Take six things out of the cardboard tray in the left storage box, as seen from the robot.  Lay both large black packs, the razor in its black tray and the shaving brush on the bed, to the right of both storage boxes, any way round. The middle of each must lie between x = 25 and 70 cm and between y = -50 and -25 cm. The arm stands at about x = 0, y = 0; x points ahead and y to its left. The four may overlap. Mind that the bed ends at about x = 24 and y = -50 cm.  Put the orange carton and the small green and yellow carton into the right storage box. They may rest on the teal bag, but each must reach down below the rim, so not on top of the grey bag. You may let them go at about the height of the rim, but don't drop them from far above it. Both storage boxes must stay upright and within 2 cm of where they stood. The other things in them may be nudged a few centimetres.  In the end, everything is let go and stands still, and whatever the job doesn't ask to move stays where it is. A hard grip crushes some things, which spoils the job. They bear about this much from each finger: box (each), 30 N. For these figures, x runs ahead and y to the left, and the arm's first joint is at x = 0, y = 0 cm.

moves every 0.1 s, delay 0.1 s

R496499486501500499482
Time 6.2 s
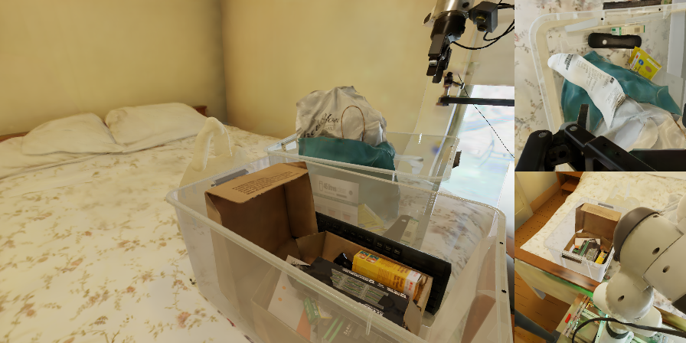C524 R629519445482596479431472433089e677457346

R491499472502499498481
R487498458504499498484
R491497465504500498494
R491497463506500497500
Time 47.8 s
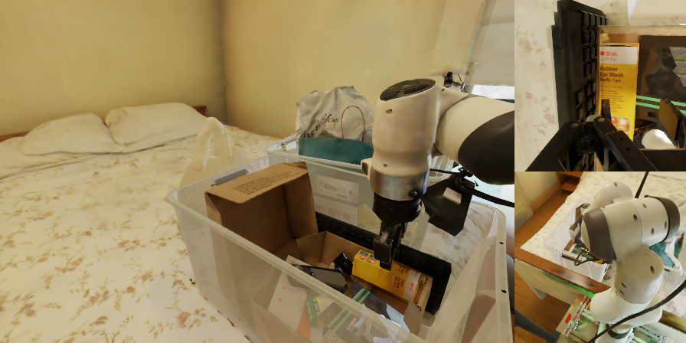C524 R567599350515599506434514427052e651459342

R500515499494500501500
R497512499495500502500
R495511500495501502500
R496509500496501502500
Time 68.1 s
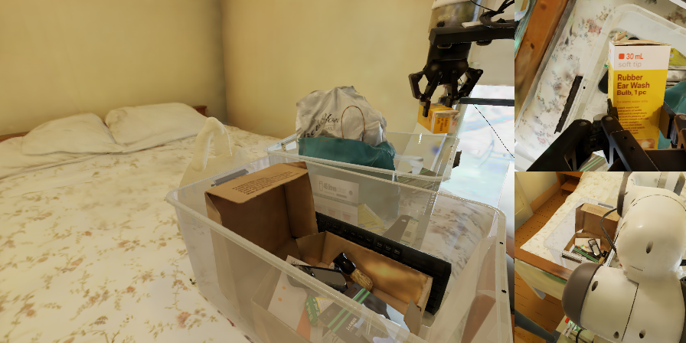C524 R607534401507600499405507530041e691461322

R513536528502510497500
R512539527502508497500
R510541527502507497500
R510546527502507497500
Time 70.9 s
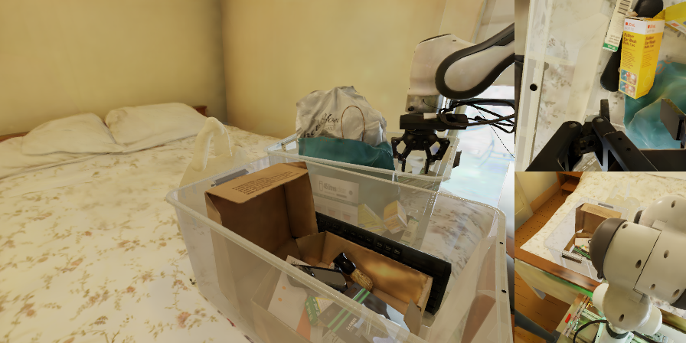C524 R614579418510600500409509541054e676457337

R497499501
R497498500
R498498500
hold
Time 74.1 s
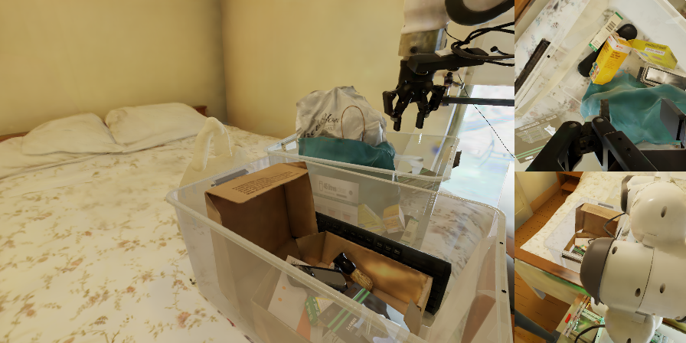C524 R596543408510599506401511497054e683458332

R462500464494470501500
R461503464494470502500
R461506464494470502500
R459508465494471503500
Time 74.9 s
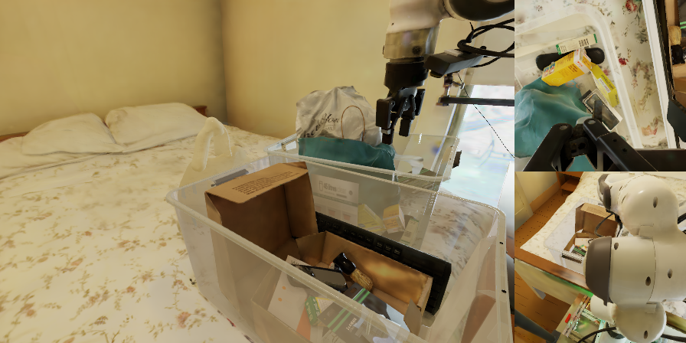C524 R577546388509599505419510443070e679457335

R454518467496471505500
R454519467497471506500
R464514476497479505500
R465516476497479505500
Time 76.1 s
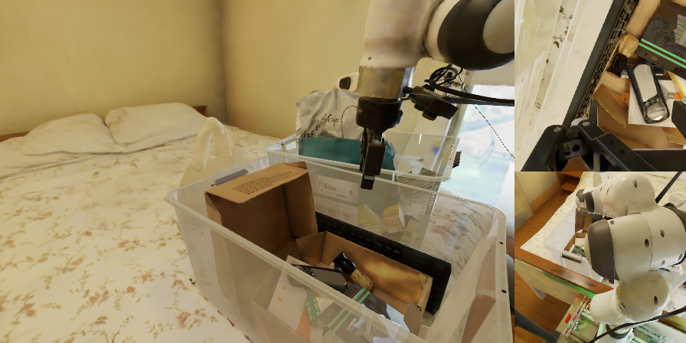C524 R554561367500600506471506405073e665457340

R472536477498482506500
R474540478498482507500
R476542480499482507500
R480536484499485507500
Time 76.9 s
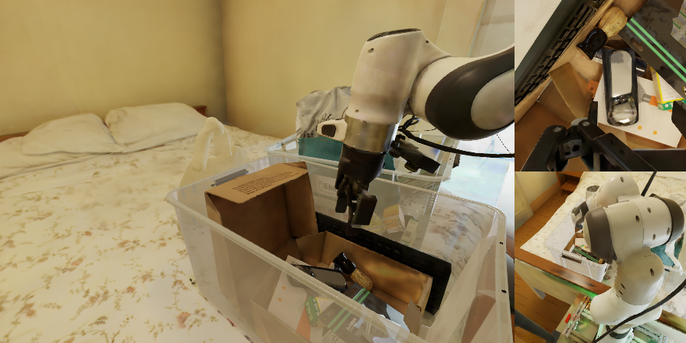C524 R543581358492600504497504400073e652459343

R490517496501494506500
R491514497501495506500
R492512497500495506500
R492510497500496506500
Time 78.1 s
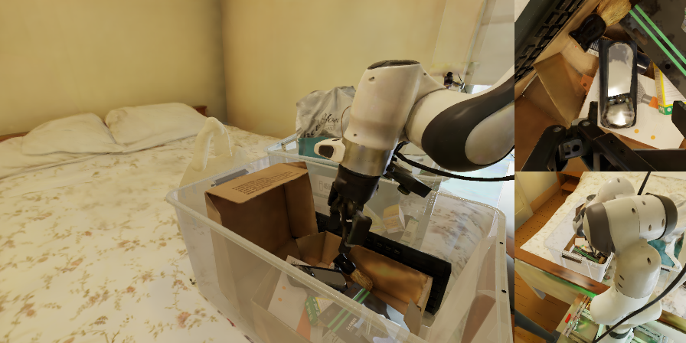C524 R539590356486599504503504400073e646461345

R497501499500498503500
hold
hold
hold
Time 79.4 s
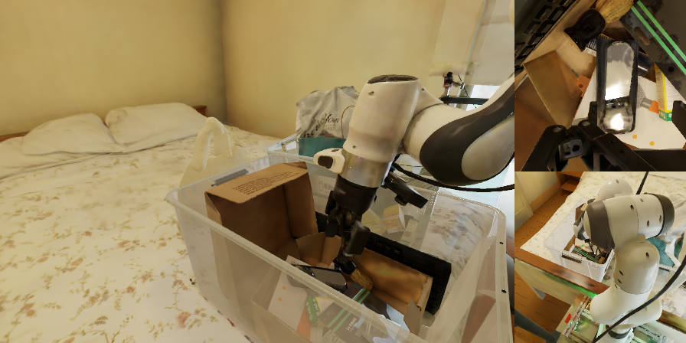C524 R539597355485599502506503400073e641463346

R480538505501502497500
R478538507502502497500
R480533507502502498500
R483531506502502499500
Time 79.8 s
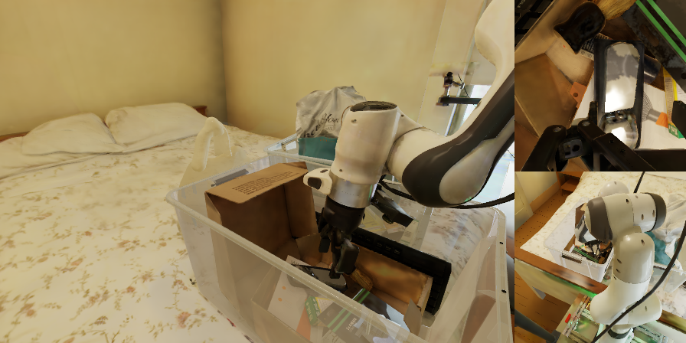C524 R536608356488599502506502400073e632467349

R486526505
R488522505503502500500
R490518505503501500500
R490515505503501500500
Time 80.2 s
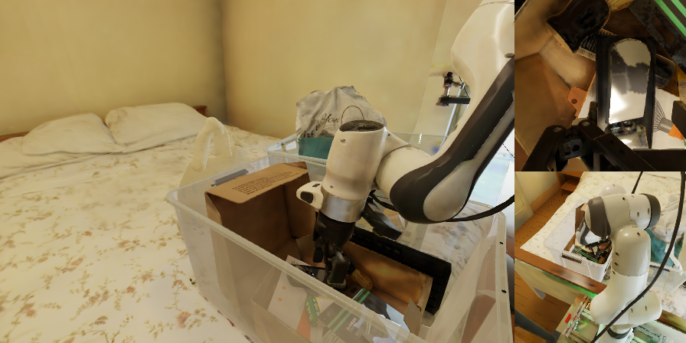C524 R533615356488599501506502400073e625472351

R490512505503501500500
R490511505503501501500
R490510505503501501500
R491510505503501501500
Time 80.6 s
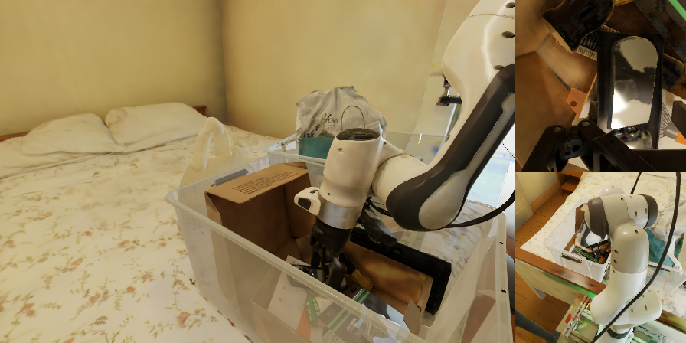C524 R532619356488599502506502400073e623474352

R491509505503502501500
R491507505503502501500
R492505504503501500500
R493503504
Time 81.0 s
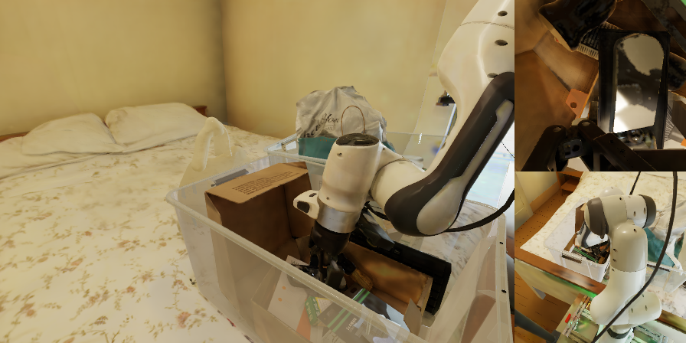C524 R531621357487599502506503400073e621475352

R494502504
R494501504
R495502504
R496502503
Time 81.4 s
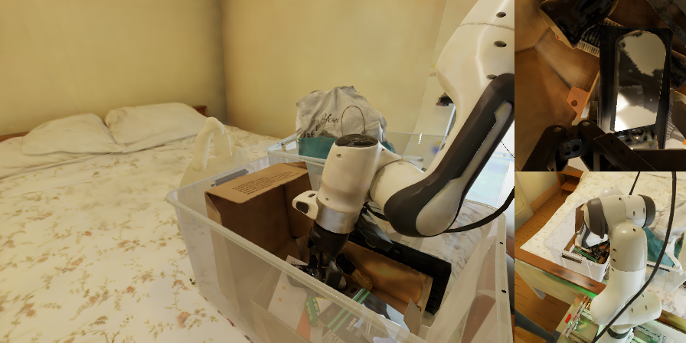C524 R530621357486599503506504400073e621475352

R498502502
R499501502
R499501502
R499501502
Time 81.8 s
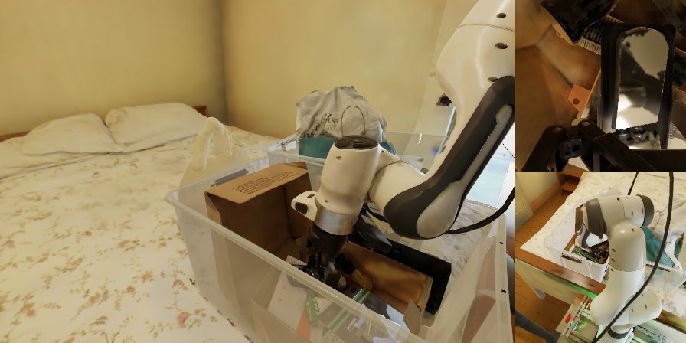C524 R530621357486599504505505400073e620476351

hold
hold
hold
hold
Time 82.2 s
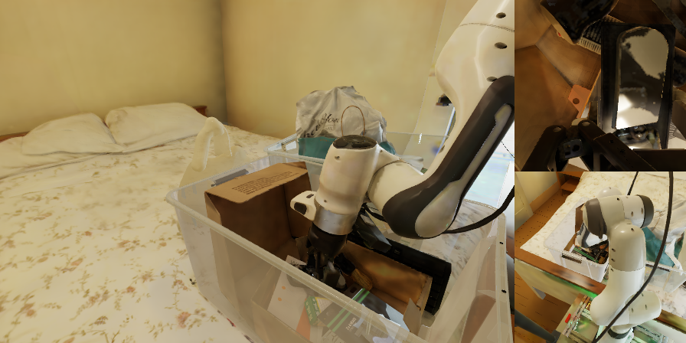C524 R530621358487599505505505400073e620476351

hold
hold
R500501501500501500460
R500501501500501500460
R500502500500500500460
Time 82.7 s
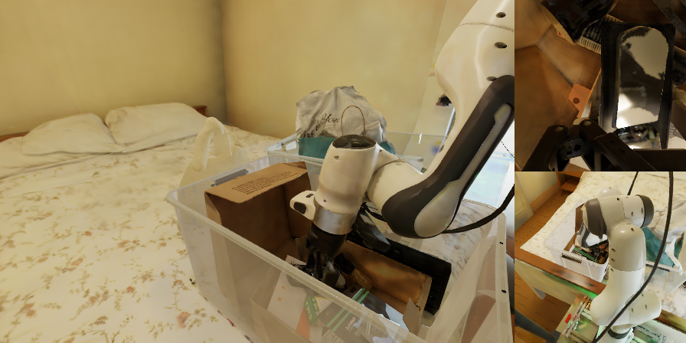C524 R529620358487599505505506400066e620476351

R504503500499500500460
R504503499499500500460
R504502499499500500460
R504502499
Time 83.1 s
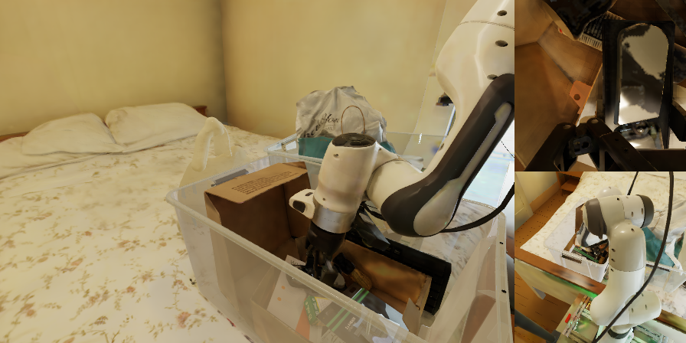C524 R529620358487599505505506400061e620476351

R504502499
R504502499
R504502499
R504499499
R504496499
R497492500
R491488501
R489475502
R488463501500500501490
R494445499
R503428495499499499490
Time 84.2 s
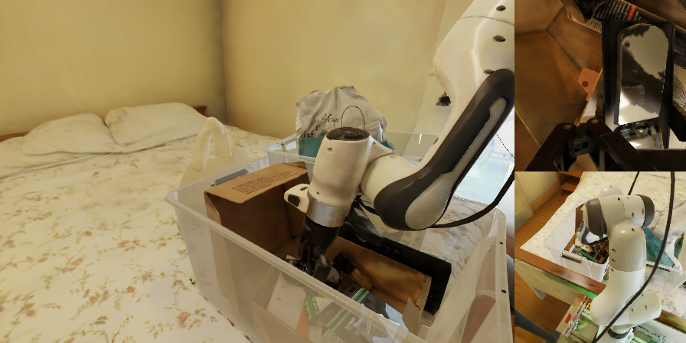C524 R525616360486599506504506400061e621475351

R508438493
R510453492
R512473492
R512487491498498499490
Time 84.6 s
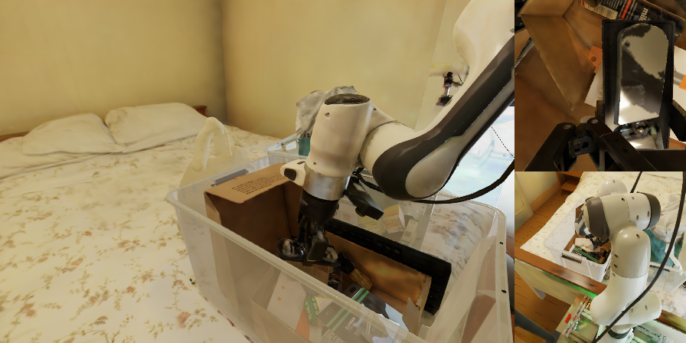C524 R523602361486599507503507400061e627470350

R512492491498498498490
R512492492498498499490
R509490493
R507490496
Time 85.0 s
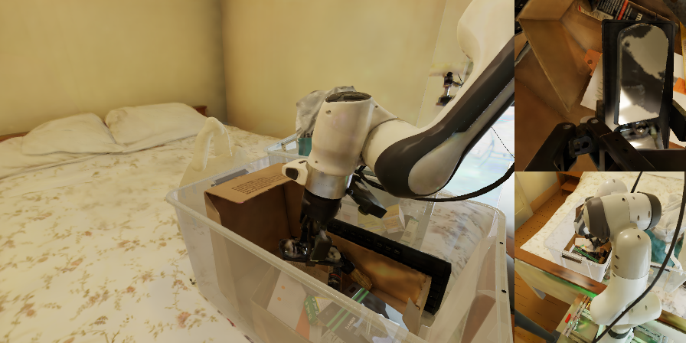C524 R525602359487599505505506400061e629469349

R505492498
R503496500
hold
R499502501
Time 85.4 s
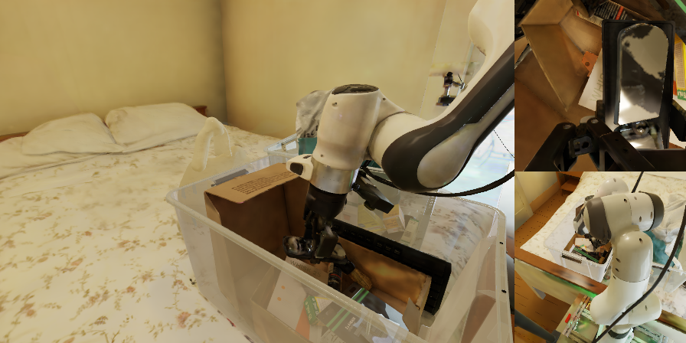C524 R527599358487599505505506400061e631468349

R498503500
R497502500
R497502500
R497502500
R497502500
R497502500
R497502500
R497502500
R497502500
R497501500
R497500500
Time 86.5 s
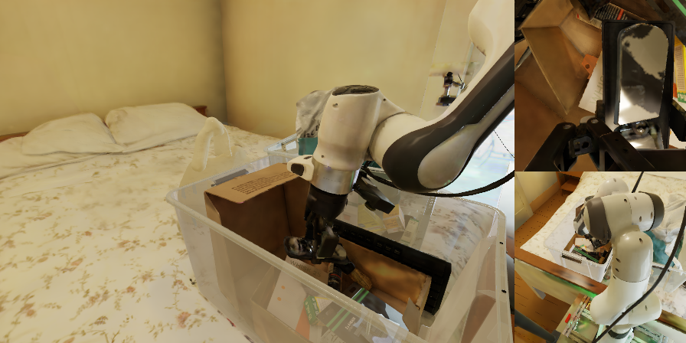C524 R527600358487599505505505400061e631468349

R497500500
R498500500
hold
hold
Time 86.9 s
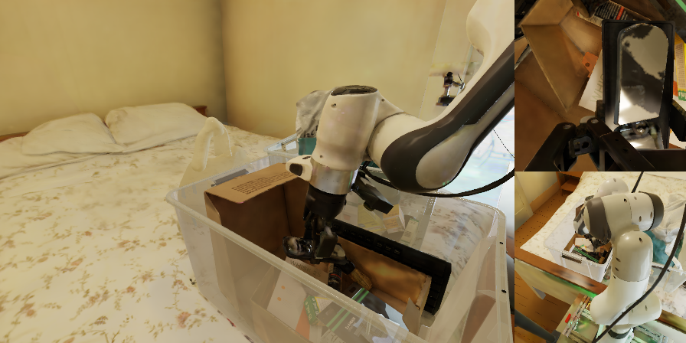C524 R527600358487599505505505400061e631468349

hold
R507476498499503501490
R514453497498505502490
R524432497497508502490
R535418498497510501490
R536437499498507500490
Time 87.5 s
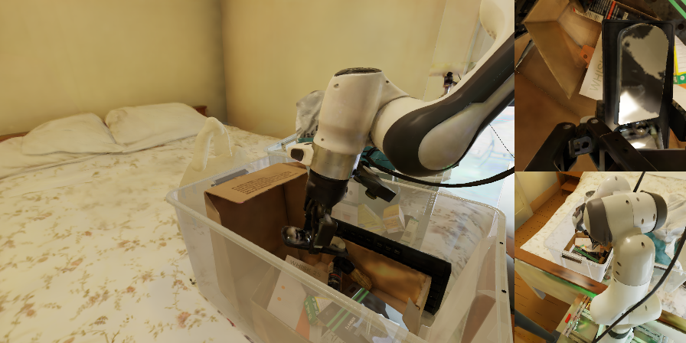C524 R526589358484599502499502400061e637465347

R543440501498508500490
R547443503498510499490
R552439508497514498490
R556434511497516497490
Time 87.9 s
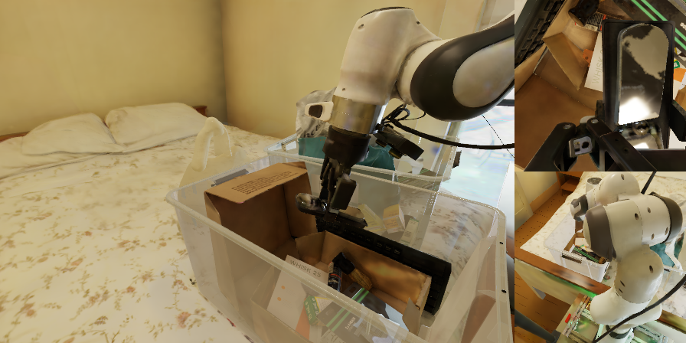C524 R533570358484599501491499400061e653459343

R559434516497519497490
R561437520497521496490
R563444527497522495490
R564450531497523495490
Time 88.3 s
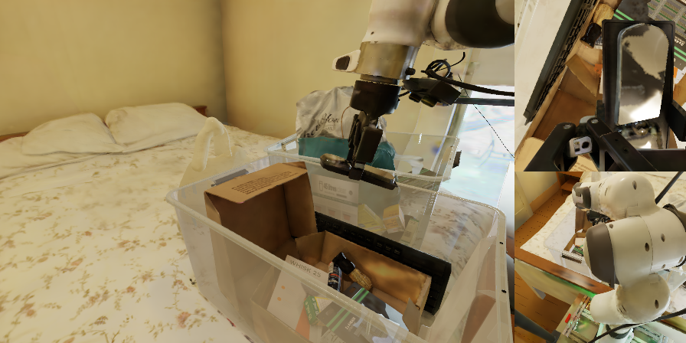C524 R546550362487599500475497403061e669457338

R558461533498522495490
R551470531499520495490
R546476530500519495490
R534485521500514495490
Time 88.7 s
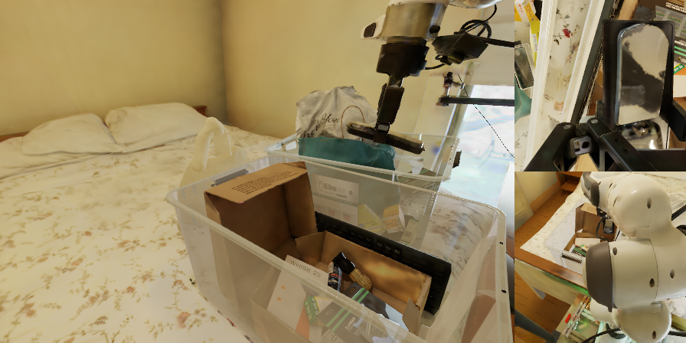C524 R561538372490600500456496410061e680457335

R533488525501514495490
R535488529502515494490
R539486536503517493490
R533488531503513494490
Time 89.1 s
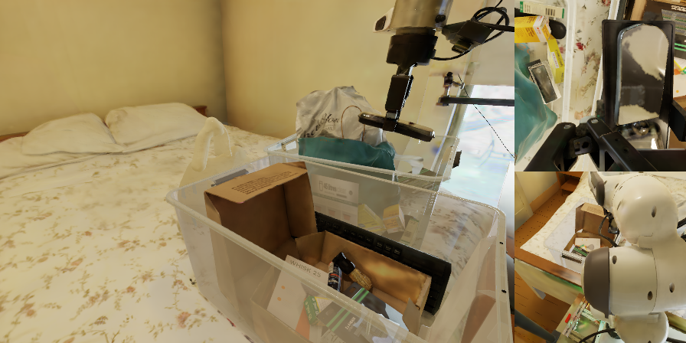C524 R568534378494600500445496416061e683458333

R533488532504513494490
R534489535504515494490
R538489539505516493490
R533491533504514494490
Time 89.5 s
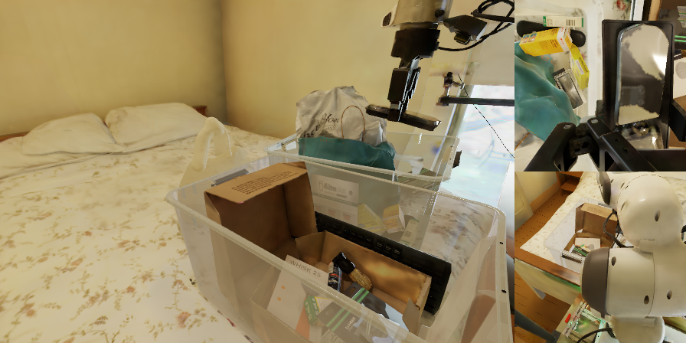C524 R575532387497600502436500423061e684458332

R533491534504514495490
R534491536504514494490
R537491540505516494490
R532492533504513495490
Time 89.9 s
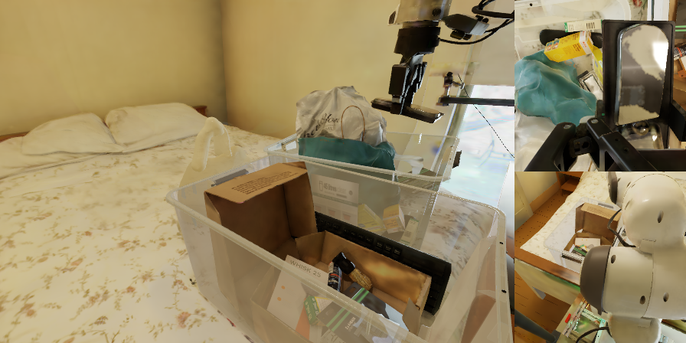C524 R583530397501600504427503432061e684458331

R531493534504513495490
R532493536504514494490
R534493541504515494490
R529494535503513494490
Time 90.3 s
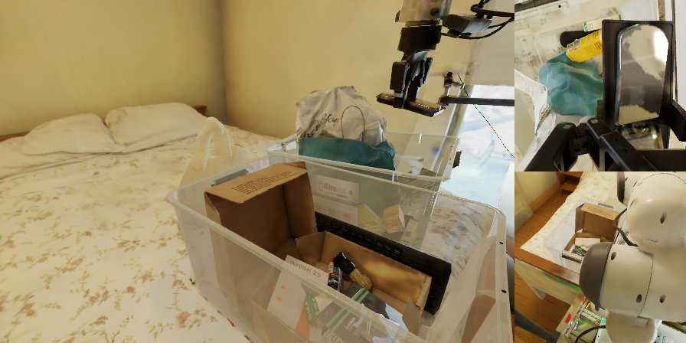C524 R590528407503600507420507441061e684458331

R528496537503513494490
R528497540503514494490
R530497544504515494490
R526498537503513494490
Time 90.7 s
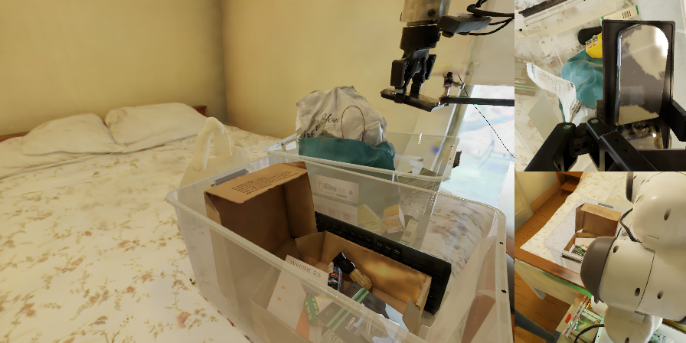C524 R596527417506599509414510450061e683458332

R526498538503513494490
R526498540503513494490
R528498545503514494490
R525498538503512495490
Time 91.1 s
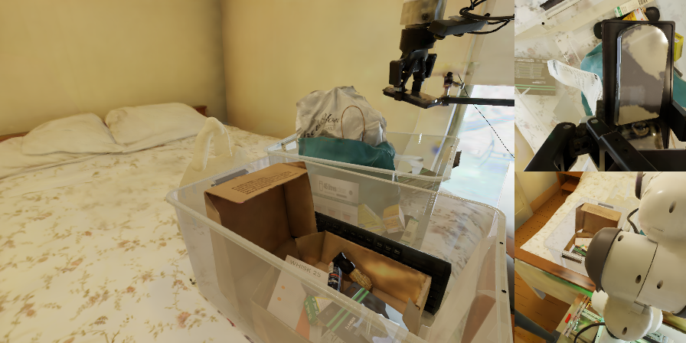C524 R602527428509599510409513460061e680457335

R525499540503512495490
R524500542503512495490
R525500547503513495490
R522500541503511495490
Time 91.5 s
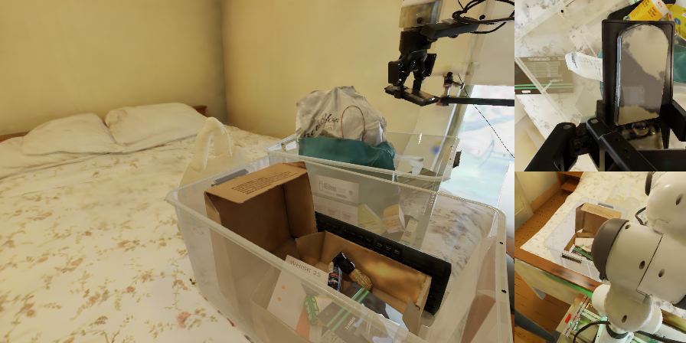C524 R608527438512599510406515469061e676457339

R521501543503511496490
R521502545504512496490
R523502549505513496490
R520502544504511496490
